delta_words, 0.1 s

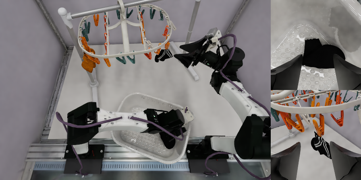R 176 513 482, -84 -16 52, 53 2 85, 53. L 144 777 211, 56 80 21, 40 -5 -92, 59. Camera 856, -4 87 49, 100 4 0

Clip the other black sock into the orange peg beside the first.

R left 1 up 2 near 2 tipaway 0 close 1 L left 2 down 11 away 6 tipaway 2 ccw 1 tipleft 2 open 1
